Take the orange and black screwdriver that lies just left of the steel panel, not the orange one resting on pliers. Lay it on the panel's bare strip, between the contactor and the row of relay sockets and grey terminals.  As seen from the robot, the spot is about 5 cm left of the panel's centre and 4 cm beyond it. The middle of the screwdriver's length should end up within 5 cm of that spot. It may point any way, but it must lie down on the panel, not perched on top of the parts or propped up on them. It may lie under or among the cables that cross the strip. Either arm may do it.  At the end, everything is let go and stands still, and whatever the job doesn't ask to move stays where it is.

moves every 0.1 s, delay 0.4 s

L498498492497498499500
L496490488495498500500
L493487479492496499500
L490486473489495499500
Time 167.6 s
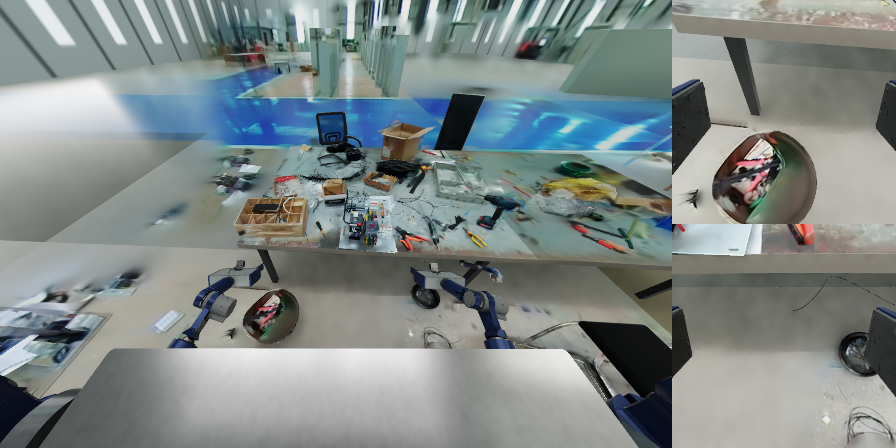C544 R600686367499568573600504498086e602635238 L408683369501565576600497501087e403635238 E500545

L494488481492496499500
L494488481492496499500
L492486474490495498500
L493487481493497499500
L493488481493496499500
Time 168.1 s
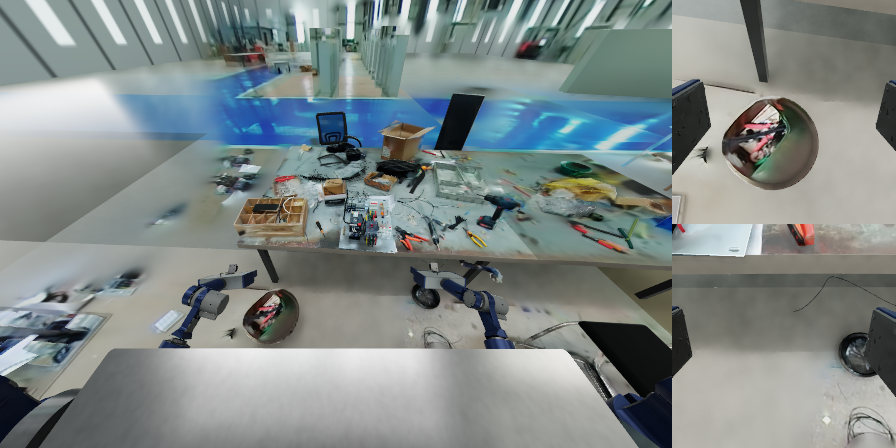C544 R600686367499568573600504498086e602635238 L403680356496577563599496510087e403635237 E500545

L492486476490495499500
L493488482492496499500
L493488482492496499500
L491486475490495498500
L493488482493496499500
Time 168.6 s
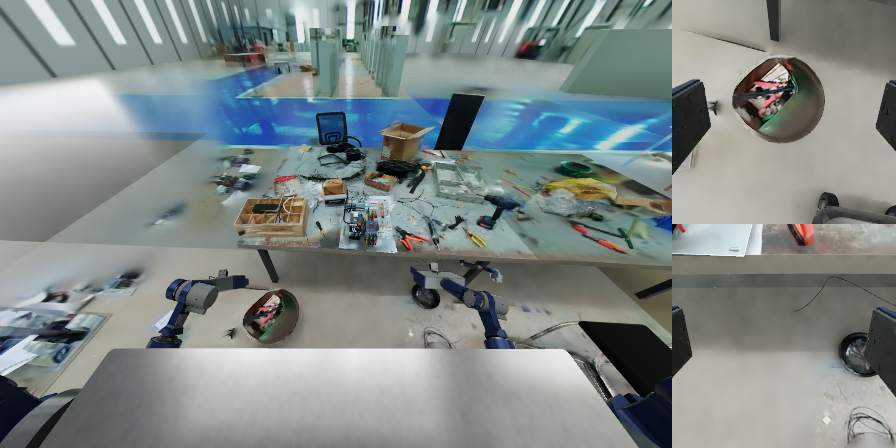C544 R600686367499568573600504498086e602635238 L400676342494588546598497520087e403635240 E500545

L494489483493496499500
L493489479492496499500
L493489481493496499500
L496493492496498499500
L496493495497499499500
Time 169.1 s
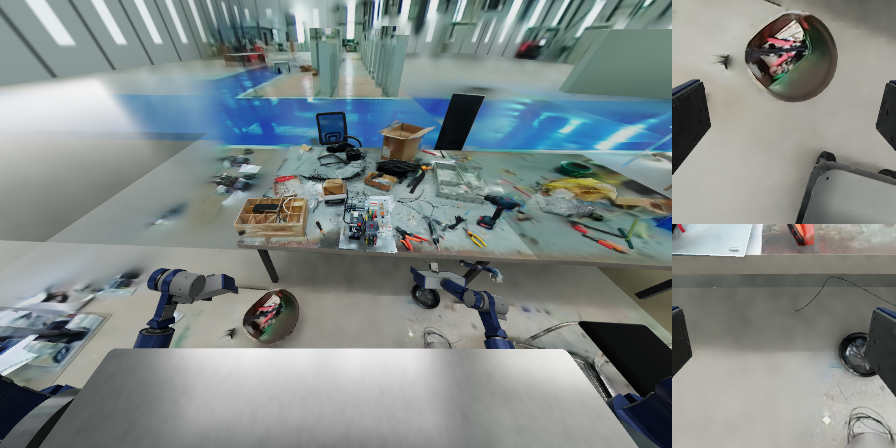C544 R600686367499568573600504498086e602635238 L396672329493595529596498529087e403635245 E500545

L496493492497499500500
L496493493497498500500
L497494495498498500500
L497494497499499500500
L498495498499500500500
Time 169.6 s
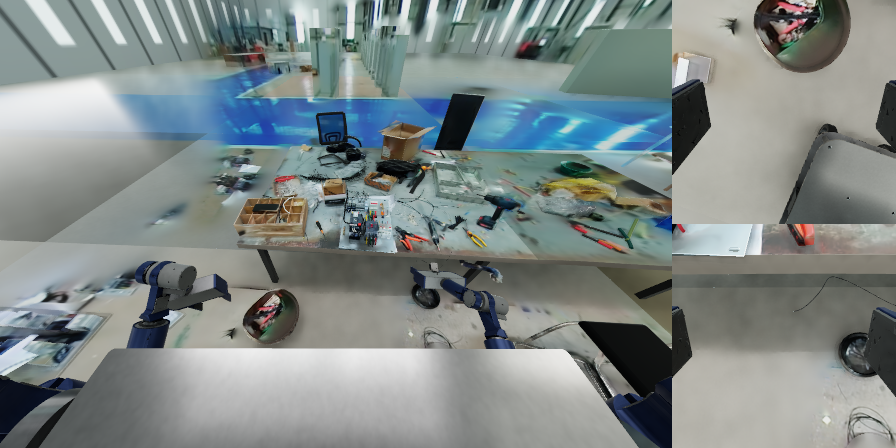C544 R600686367499568573600504498086e602635238 L394669321494598518594499534087e403634249 E500545

L498496499
L498496500500499500500
L498496500
L499496499499500500500
L499496500
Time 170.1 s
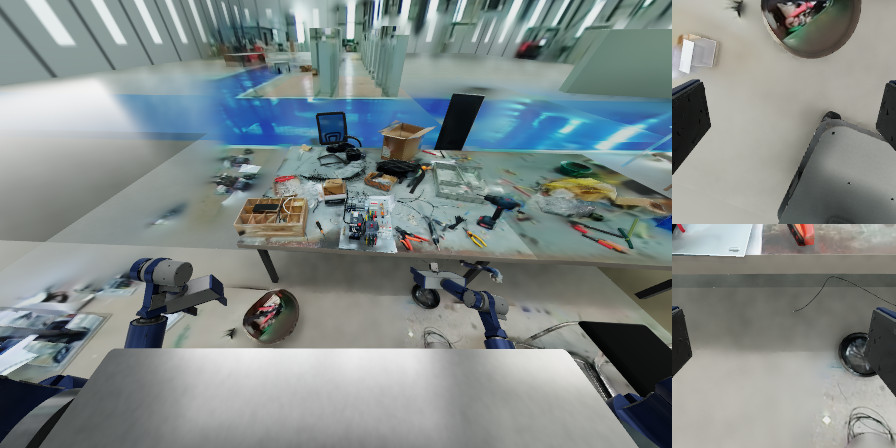C544 R600686367499568573600504498086e602635238 L393668317494599513593500536087e403634251 E500545

L499496503
L499497504
L499498504
L500498504
L500498502
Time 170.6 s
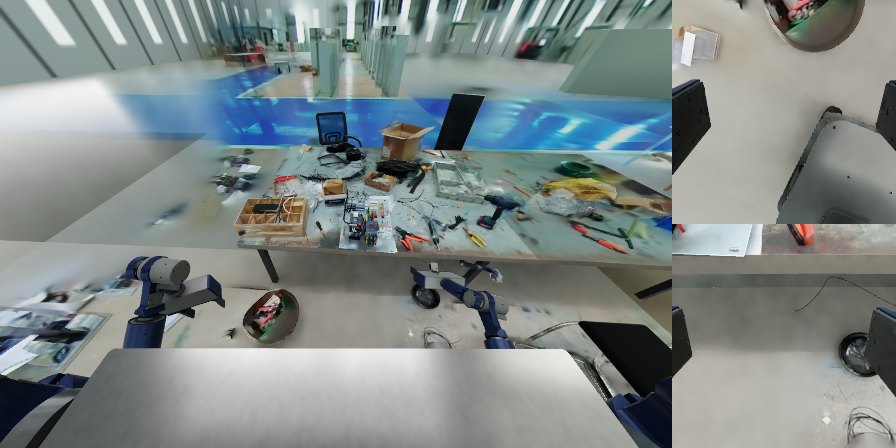C544 R600686367499568573600504498086e602635239 L392667315495599511593501538087e403634252 E500545

hold
B505499498
B510498496
B515497494
B518497493
B519496492
B519496491
B519495491
B519495491
B519495491
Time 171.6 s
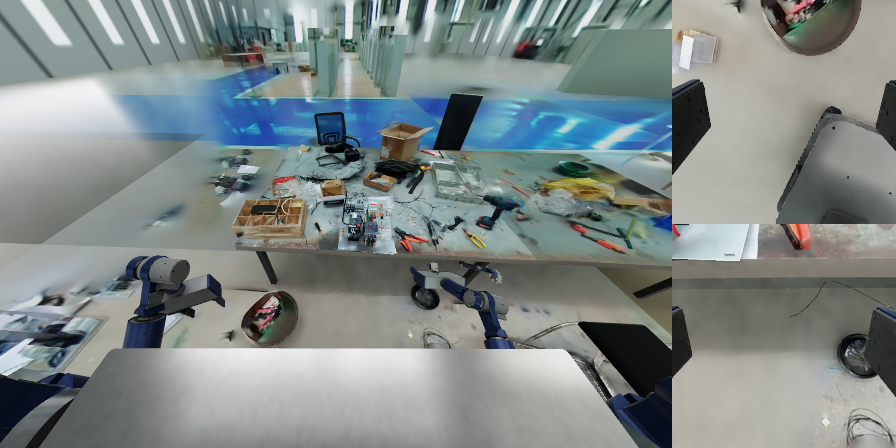C544 R600686367499568573600504498086e602635238 L392667316495599511593501538087e403633252 E500545

B519495491
B519496491
B519496491
B519496491
B519496491
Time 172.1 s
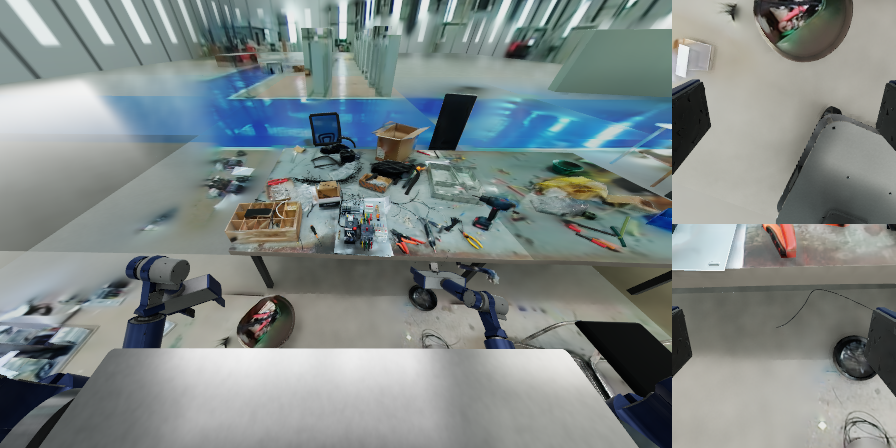C544 R600686367499568573600504498086e602635238 L392667316495599511593501538087e403633252 E500545

B519495492
B519495492
B519495491
B519495491
B519496491
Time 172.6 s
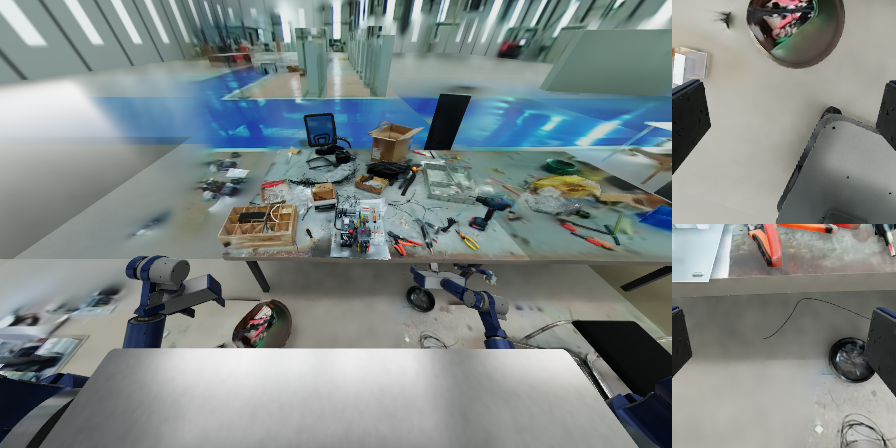C544 R600686367499568573600504498086e602635238 L392667316495599511593501538087e403633252 E500545

B518496491
B518496491
B519496491
B519495491
B519495492
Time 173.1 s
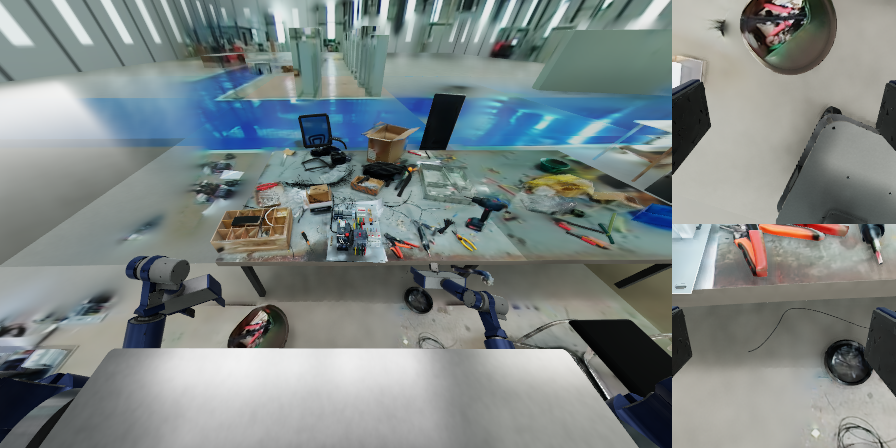C544 R600686367499568573600504498086e602635238 L392667316495599511593501538087e403633252 E500545

B519495492
B519496491
B519496491
B519496491
B519496491
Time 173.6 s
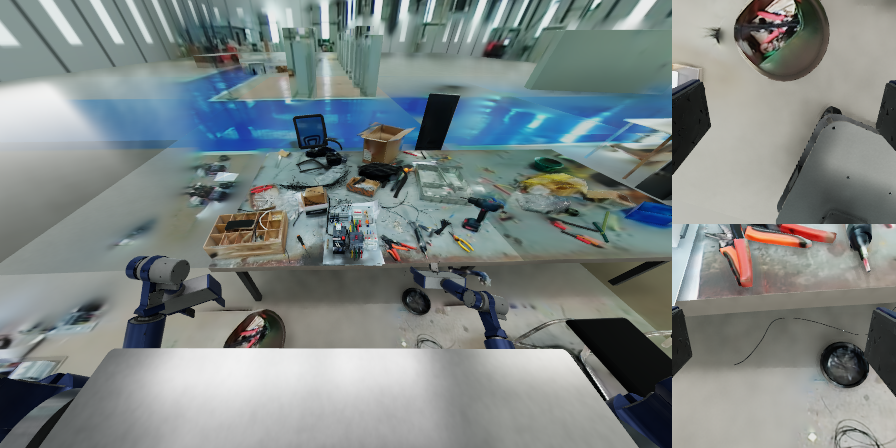C544 R600686367499568573600504498086e602635238 L392667316495599511593501538087e403633252 E500545

B519495492
B519495492
B519495491
B519496491
B519496491
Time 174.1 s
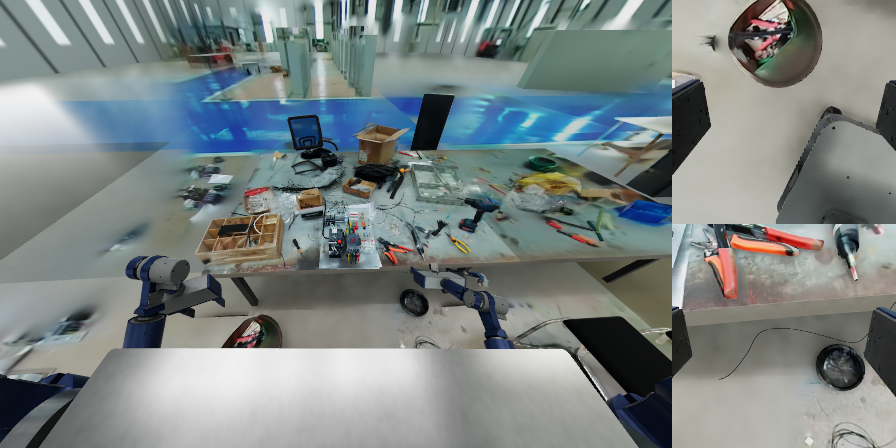C544 R600686367499568573600504498086e602635238 L392667316495599511593501538087e403633252 E500545

B519496491
B519496491
B519495491
B519495492
B519495492
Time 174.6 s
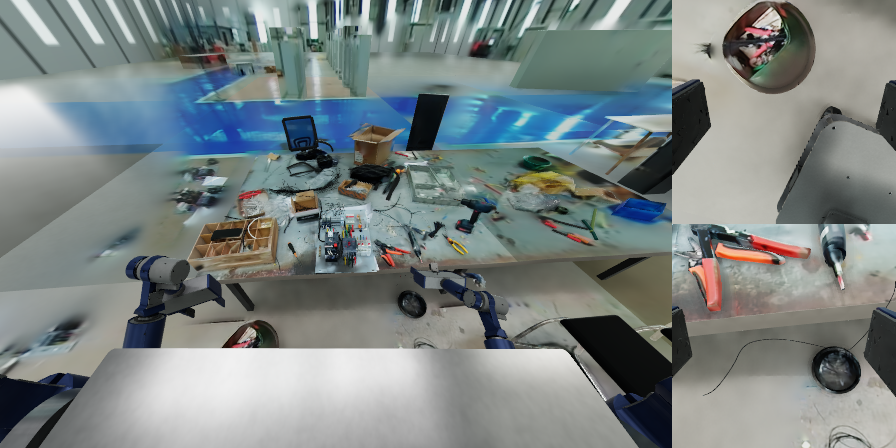C544 R600686367499568573600504498086e602635238 L392667316495599511593501538087e403633252 E500545

B519496491
B519496491
B519496491
B519496492
B519495491
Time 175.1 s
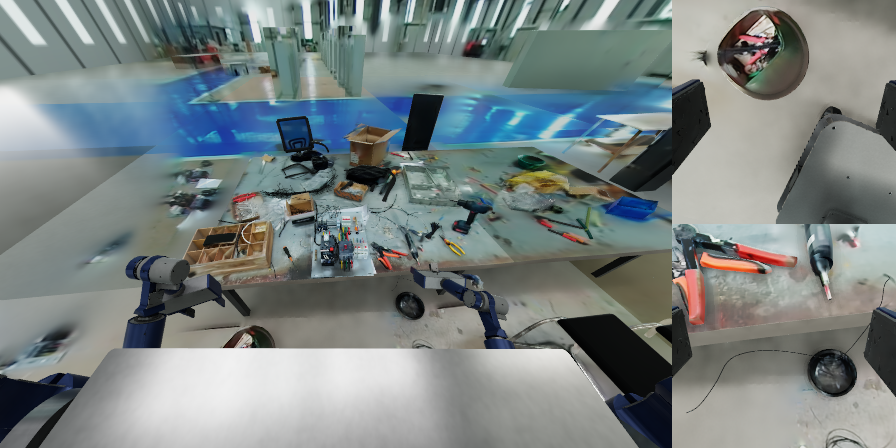C544 R600686367499568573600504498086e602635238 L392667316495599511593501538087e403633252 E500545

B519495491
B519495491
B519496491
B519496491
B519496492
